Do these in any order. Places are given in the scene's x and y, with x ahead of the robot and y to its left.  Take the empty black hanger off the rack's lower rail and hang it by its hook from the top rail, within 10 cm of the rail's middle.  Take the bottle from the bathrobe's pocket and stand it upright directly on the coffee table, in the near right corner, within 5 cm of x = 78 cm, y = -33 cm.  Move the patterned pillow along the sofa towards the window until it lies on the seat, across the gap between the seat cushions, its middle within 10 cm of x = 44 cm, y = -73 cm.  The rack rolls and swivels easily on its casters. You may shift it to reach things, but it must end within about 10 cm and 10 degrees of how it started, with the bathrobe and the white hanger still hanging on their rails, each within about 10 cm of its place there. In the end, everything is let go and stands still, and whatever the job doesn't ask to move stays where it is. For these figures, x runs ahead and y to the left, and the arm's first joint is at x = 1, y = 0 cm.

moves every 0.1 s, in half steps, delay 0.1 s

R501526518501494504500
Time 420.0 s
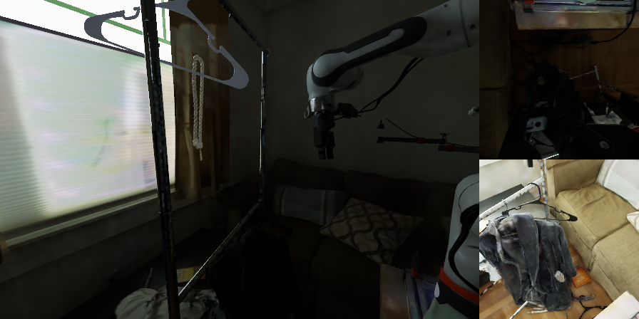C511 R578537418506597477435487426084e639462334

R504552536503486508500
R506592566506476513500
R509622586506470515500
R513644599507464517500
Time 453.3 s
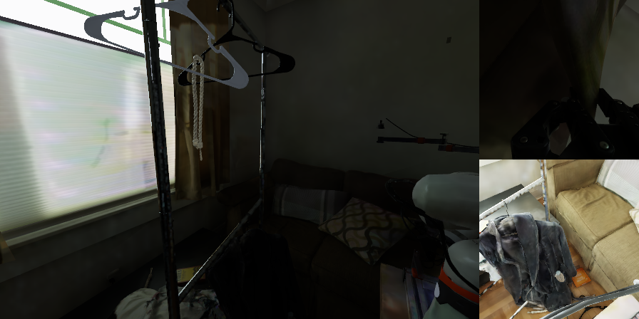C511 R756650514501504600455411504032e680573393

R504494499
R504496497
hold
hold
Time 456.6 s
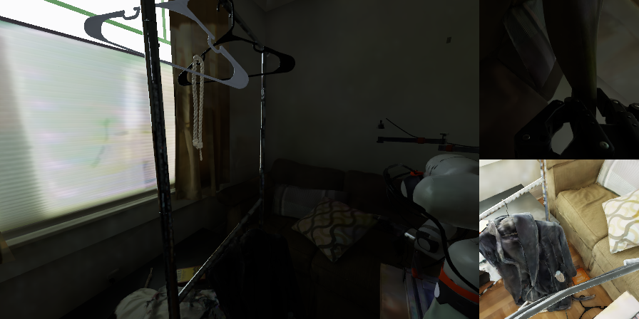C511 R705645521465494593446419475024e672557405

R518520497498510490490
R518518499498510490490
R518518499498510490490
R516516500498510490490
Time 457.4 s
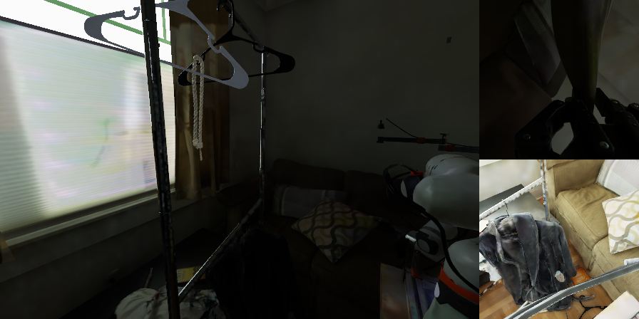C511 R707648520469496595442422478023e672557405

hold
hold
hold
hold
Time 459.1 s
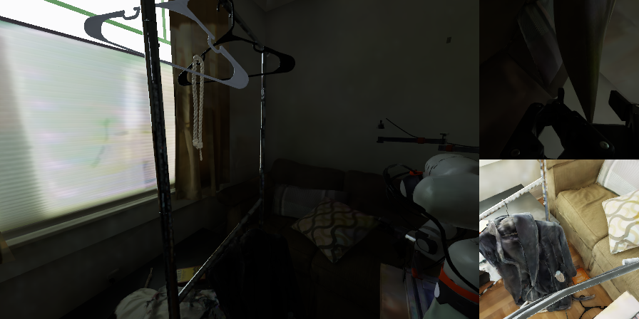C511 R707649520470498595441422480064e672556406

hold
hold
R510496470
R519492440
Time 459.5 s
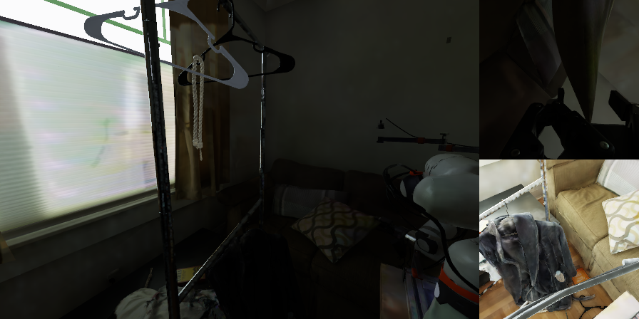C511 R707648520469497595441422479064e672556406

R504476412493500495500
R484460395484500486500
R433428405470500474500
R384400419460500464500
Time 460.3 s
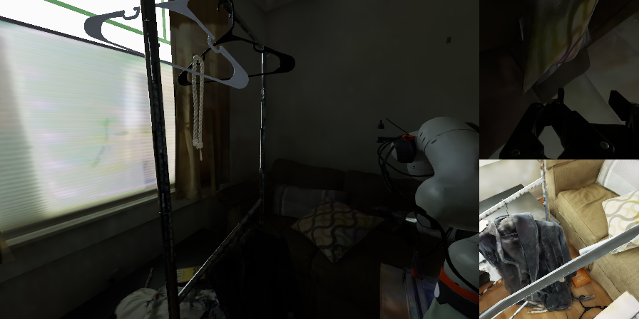C511 R694628511471524593422439491064e657516408

R326432369441488446500
R353424402449476445500
R385426437459466446500
R409436462463458445500
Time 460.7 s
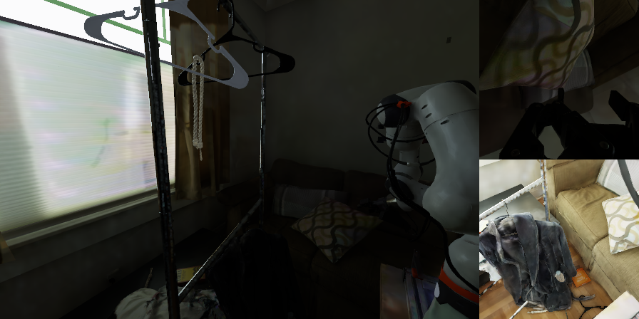C511 R668618498476557579408461500064e635488398

R423448476465456447500
R433458484466456449500
R440466489471462454500
R447468496475468459500
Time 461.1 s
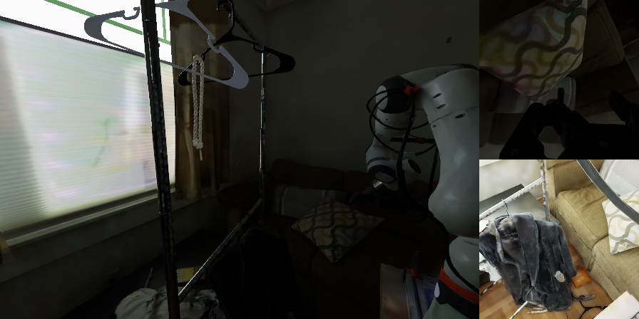C511 R654610496476575561403485480064e627479390

R461474498481478469500
R473480498486484474500
R489486496491492483500
R501490494495498491500
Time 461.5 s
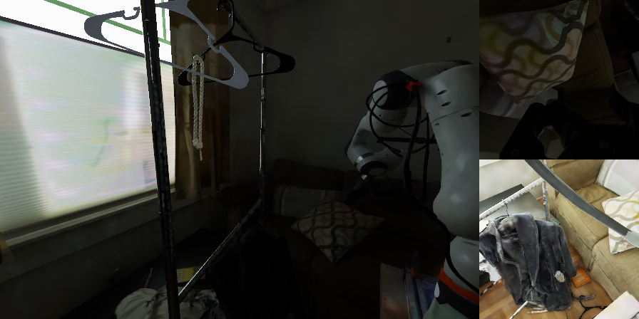C511 R647607496480584550406497467064e622478387

R507492493497502494500
R509492493499504496500
R507494493
R503494493
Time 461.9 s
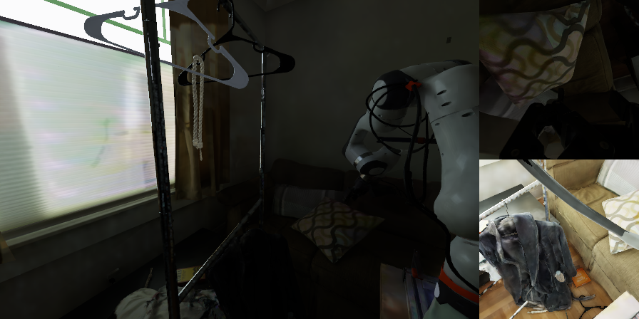C511 R647606496481585549406499465064e622477387

R501494496
R499494496
R498496498
hold
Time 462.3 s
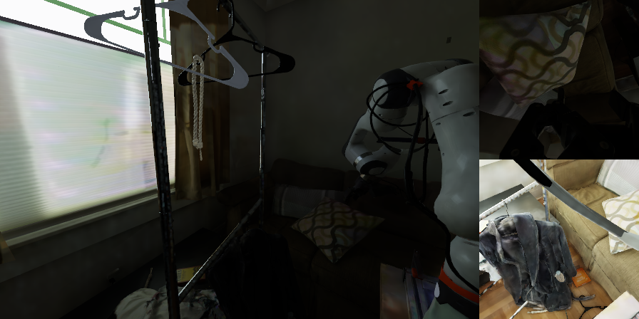C511 R647606495483585549406500467064e622477386

hold
hold
hold
R475492486493508505500
R451484471488516512500
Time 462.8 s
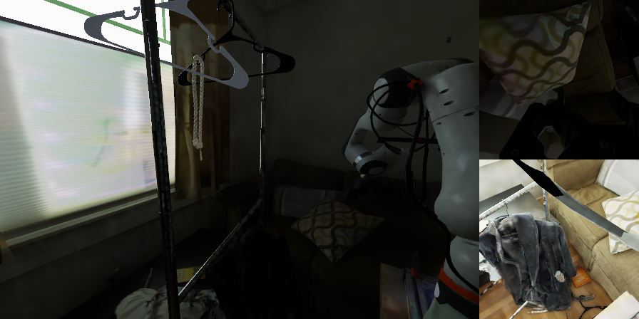C511 R647605495483586549405500467064e621476385

R411468447481528519500
R382454429478534526500
R359444413474540530500
R351440402473544535500
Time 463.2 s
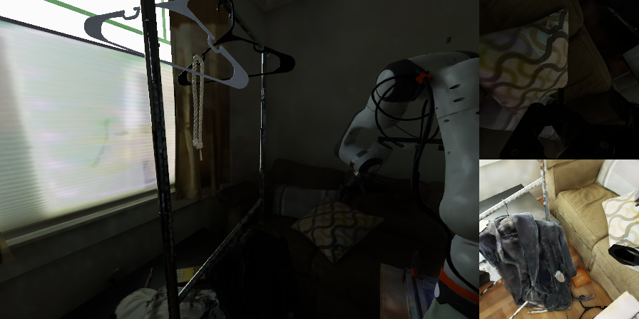C511 R635602489481589542403489481064e620473379

R347440400470544531500
R391456422479532521500
R389458426479532520500
R425472447484524515500
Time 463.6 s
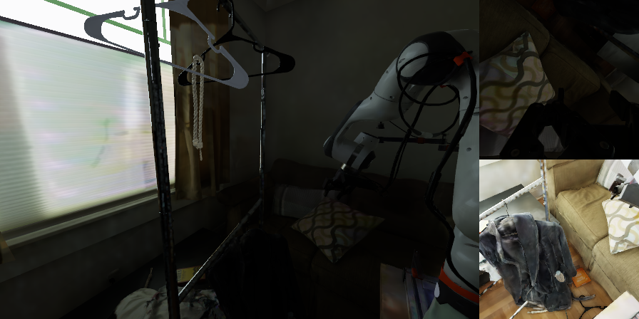C511 R612595478477591534403475502064e620466366

R405472448481522509500
R427480463485516506500
R392476454481518505500
R359476451476516500500
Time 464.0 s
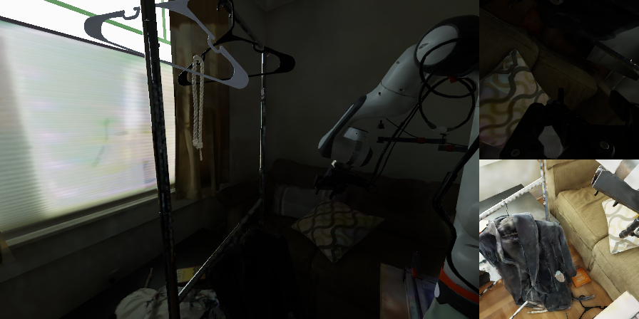C511 R600591472477592531405472513064e622464359

R326472446471514494500
R308472453470508487500
R306474464469506483500
R309482483470506476500
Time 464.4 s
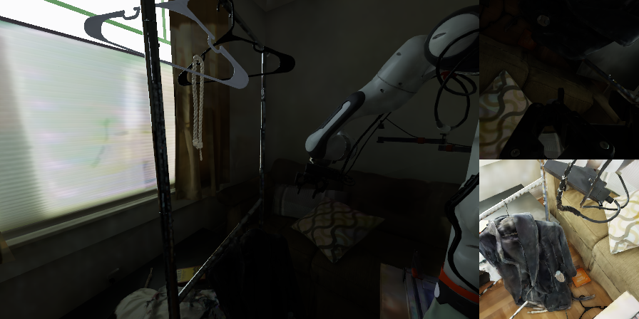C511 R572586462480596520405476521064e620463356

R310494499472506474500
R312514529474512474494
R314530551474516476494
R334544575479520479490
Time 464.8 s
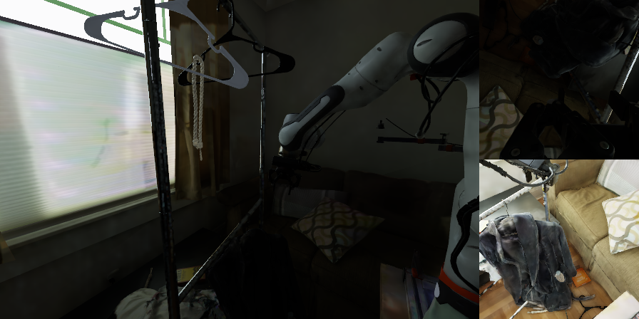C511 R546581457488599510404486525063e611465359

R350554588483522480500
R381554583486520486494
R404548570486518490500
R436536546489512494500
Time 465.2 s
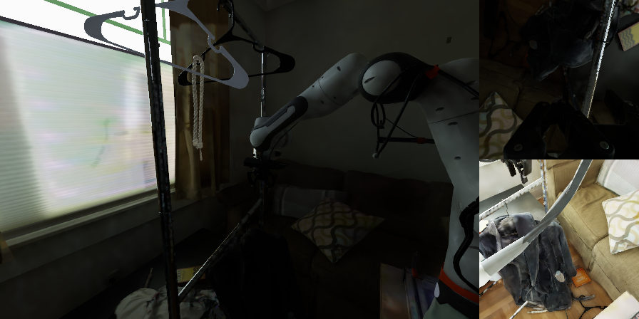C511 R524584466497600505406495535052e593477372

R460522527489508496500
R476514512490504498500
R486508502490502500500
R490508500490502500500
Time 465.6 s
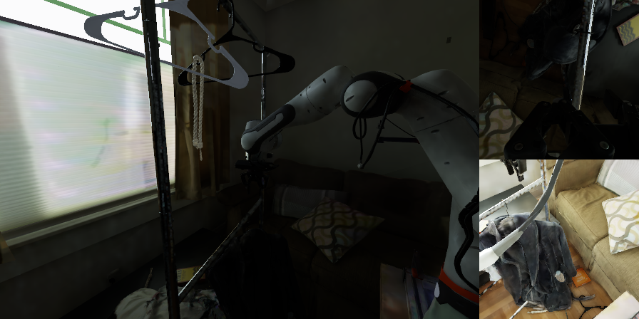C511 R517588472500600505408498539050e586484378

R493510497490502500500
R494510501492502501500
R496510503
R499506504
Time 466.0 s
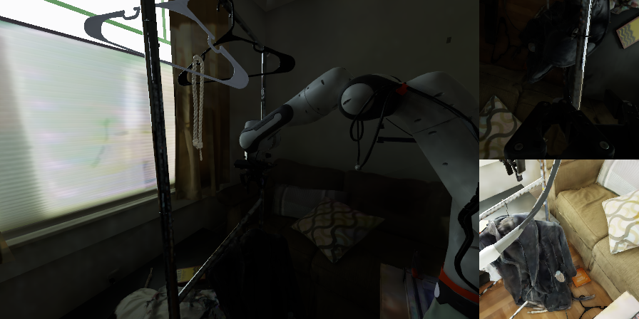C511 R516588471500600501408500540050e585486379

hold
hold
R502496498
R502496498
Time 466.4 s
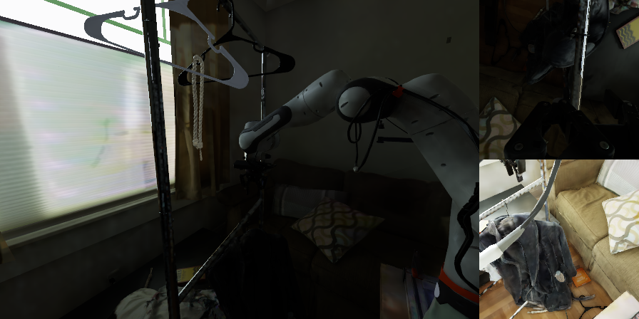C511 R516589472500600500409500541050e585487380

R503498495
R503498495
R503498495
R503498495
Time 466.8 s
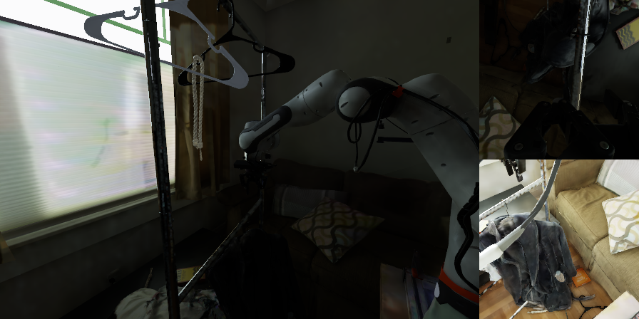C511 R516589472500600500408500540050e585487380

R503498495
R503498495
R501528496500500500493
R499558494500500500493
R497590494500500500489
R492612501502500500495
R492618503502500502495
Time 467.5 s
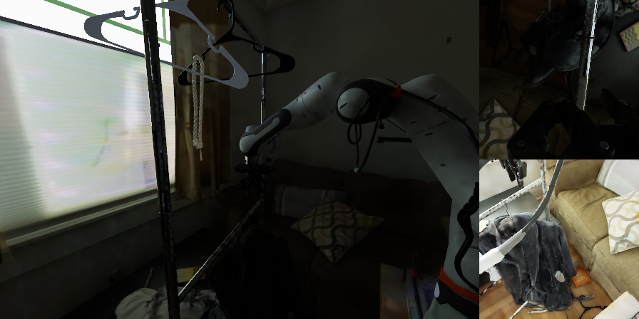C511 R517595470500600499408501540040e584488380

R496612503
R515578490504504501500
R533544479504506501500
R549520466504508501500
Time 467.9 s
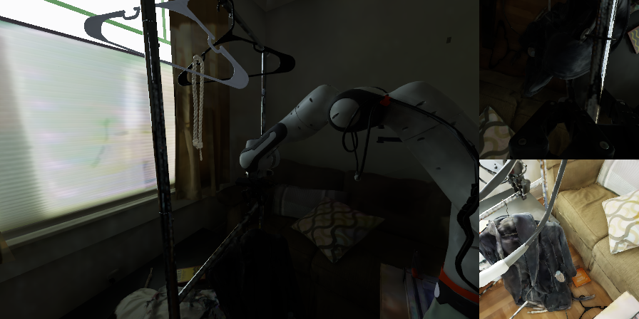C511 R518609470500600498409501541038e581492382

R568508455502512500500
R580504445502512498500
R588504440500514498500
R587502438502516498500
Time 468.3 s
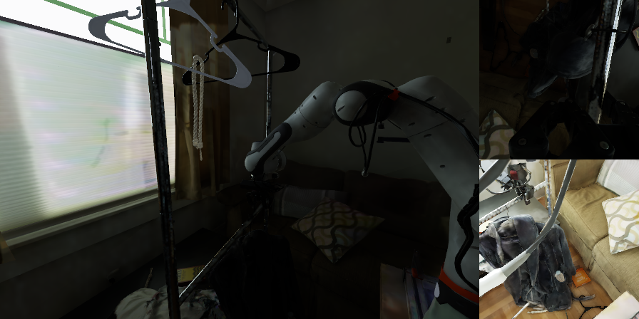C511 R525611466499600500410500544038e583488379

R585502436502516498500
R583502436502516498500
R581502435502516498500
R576500440502516500500
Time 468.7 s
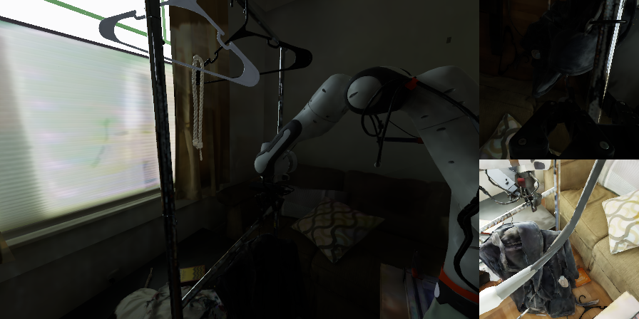C511 R535611460500600500413500549037e588481375

R570500442502514500500
R550498458502510500500
R532498471502508500500
R515498481504506499500
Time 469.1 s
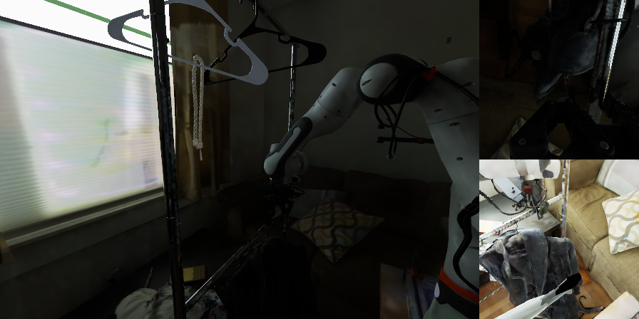C511 R544611453500600499415501553037e593477371

R505498491504504499500
R501498494504504499500
R501498496
R501498496
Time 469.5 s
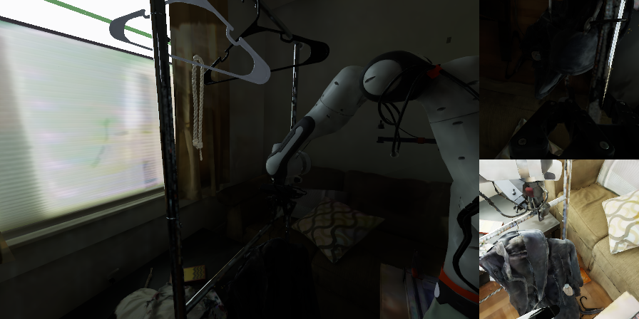C511 R545611452500600499416500554037e594476370

R501498496
hold
hold
hold
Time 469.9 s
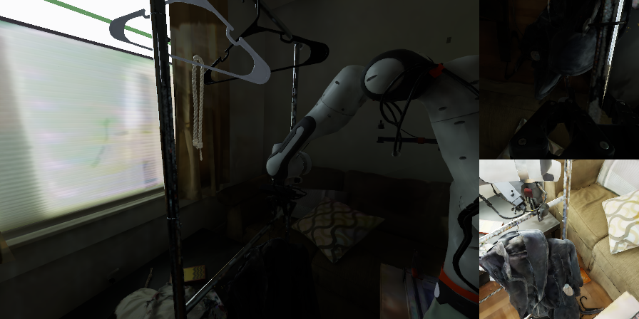C511 R545611452499600500416500555037e594475370

hold
hold
hold
hold
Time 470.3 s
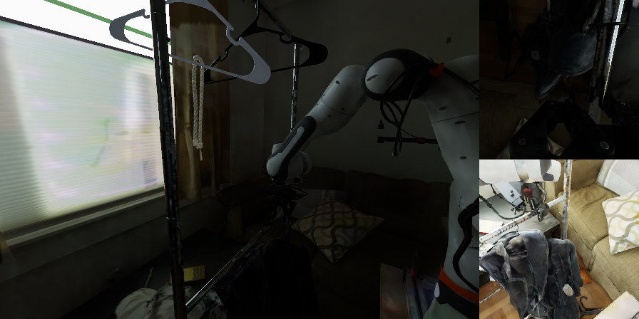C511 R545611451500600500416500555037e594475370

hold
hold
hold
hold
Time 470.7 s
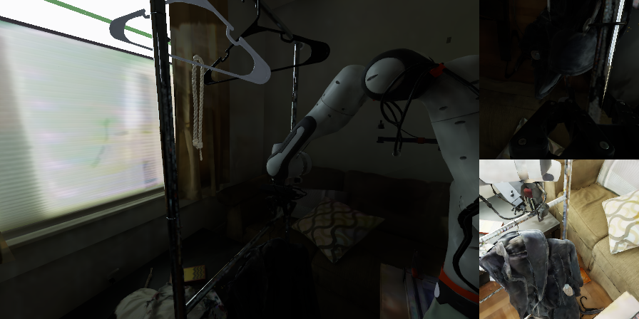C511 R545611451500600500416500555037e594475370

hold
hold
hold
hold
hold
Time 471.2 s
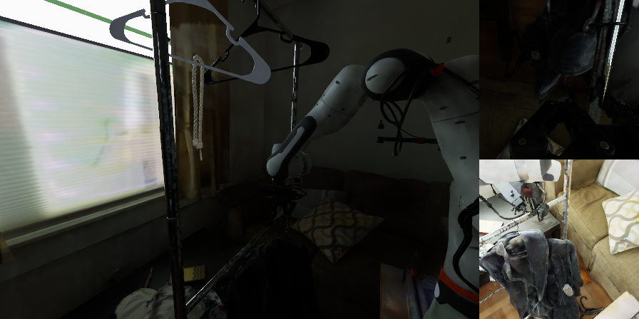C511 R545611451500600500416500555037e594475369

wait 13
R496468503500500500505
R493436505500500502505
R521422491500486500508
R543420475500472500500
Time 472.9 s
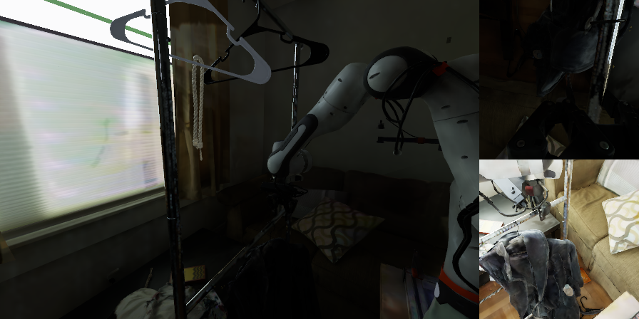C511 R546609452501600499416501554043e595475369

R585452446499450496500
R617484423497432496500
R638520410497418494500
R641538407497412496500
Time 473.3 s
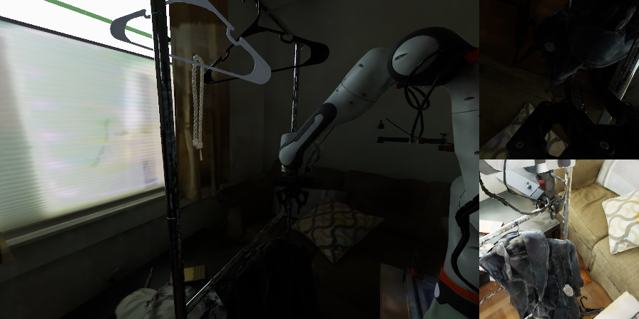C511 R558600448505600499408505538046e605469363

R617572421502408500500
R595598433503406504500
R557640453503406508500
R534670472503406508500
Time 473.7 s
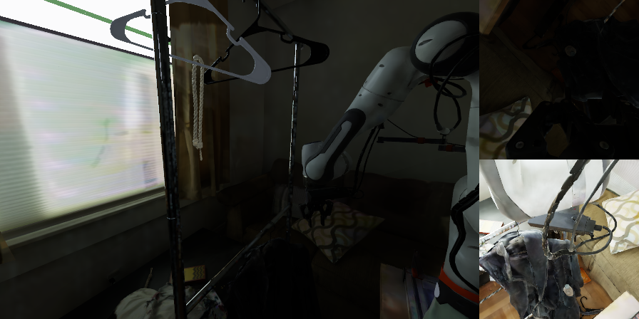C511 R582611434509600499401509489046e613466360

R513696492505410507500
R501718508505414505500
R495732517505420503505
R491738520505424503505
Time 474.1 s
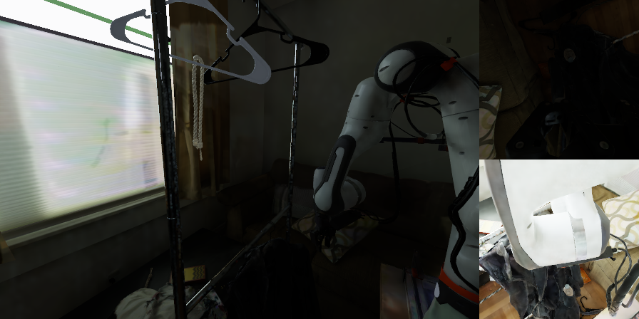C511 R587635429505600503416506446047e604474374

R486740526505436505505
R482740529505442507500
R478736530505454507500
R478734530505460507500
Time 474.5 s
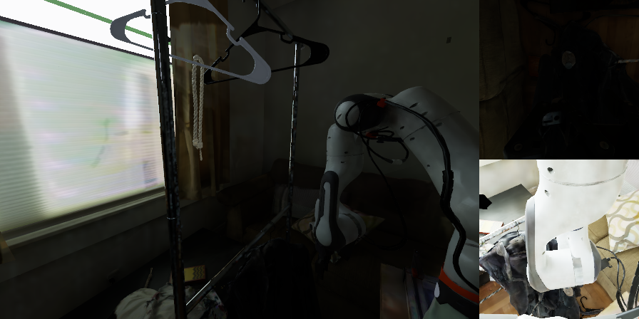C511 R588666429503600503437505422052e595498397

R476730530507470509500
R476730530507474509500
R476714528507480509500e496726537
R478700528509482509500e503710518
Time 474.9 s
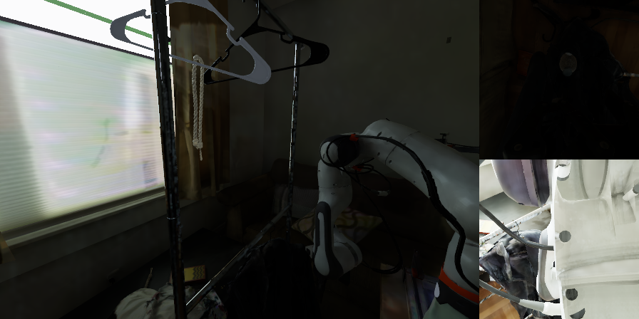C511 R588692430502600502449503414052e593524409

R480664527509488509500
R482632525509492509500
R481588523509496507500
R481554521509498507500
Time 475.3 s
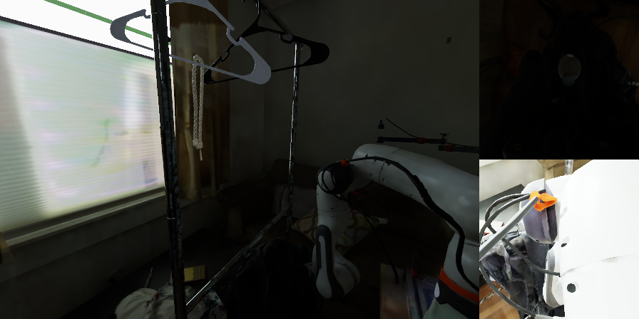C511 R587716431500600502456502410052e594548412

R482530517509498507500
R484518515509498505500
R485514510507498505500
R487514506507498505500
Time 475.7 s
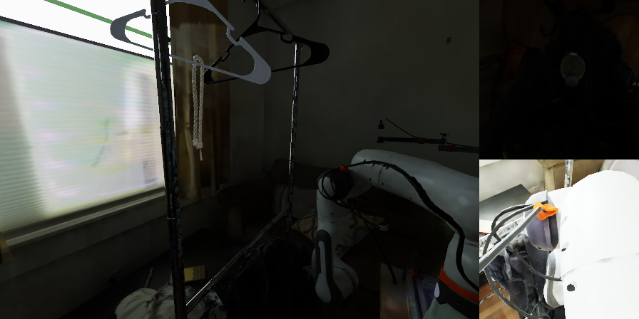C511 R587720433499600503456502410052e594552412

R488514504507498505500
R492512499
R494508499
R496502501
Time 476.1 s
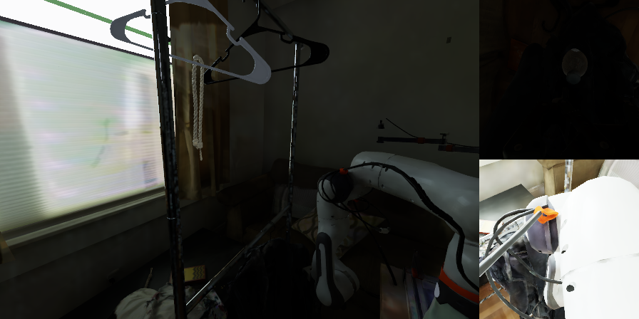C511 R585721434497600506456504410052e594555412

R498498502
R498494502
R500494500
R502496500
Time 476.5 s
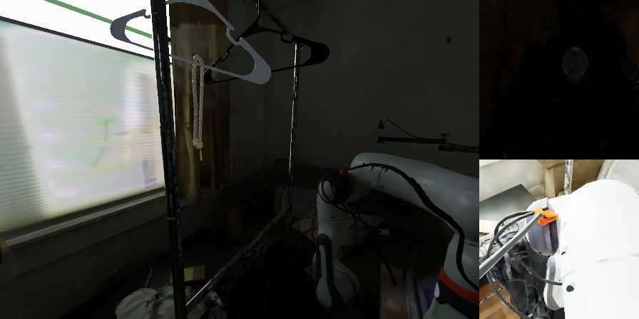C511 R585722434496600507457504410052e594556411

R502496498
R502496498
R502496498
R502496498
R502496500
R500522510
R497550521
R496574525
R496594527
R497602521
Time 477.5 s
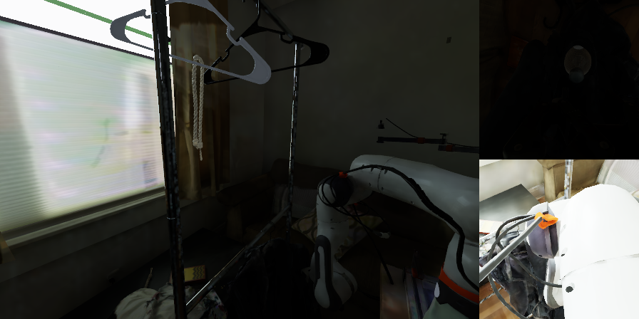C511 R584726436497600507457505410052e594559411

R499602516
R498596514
R496590515
R494568515
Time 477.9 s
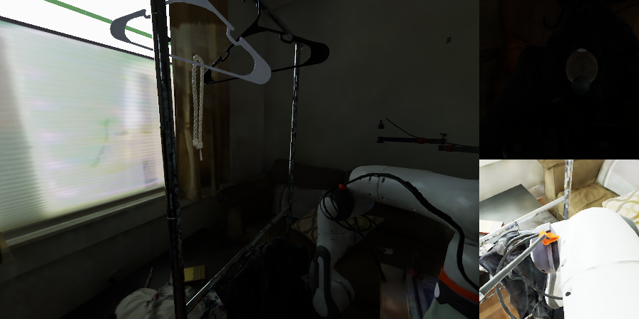C511 R584737437497600507457505410052e596570408

R494548513
R494532513
R496524511
R496518511
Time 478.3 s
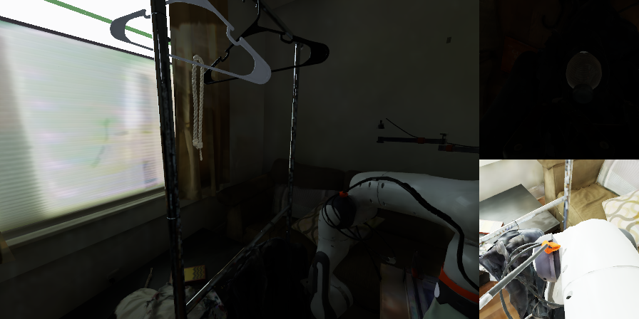C511 R584742437497600506457505410052e597575406

R497512509
R500508502
R503508495
R504508489
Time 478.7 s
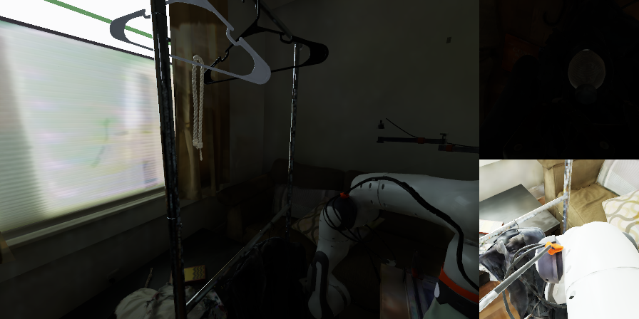C511 R583743440497600507457504410052e598577406

R504508487
R504506487
R504506489
R503504491
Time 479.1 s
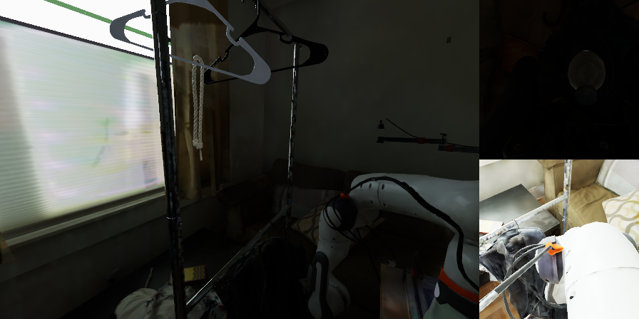C511 R583743439497600506456504410052e599577406

R501502494
hold
hold
R499498504
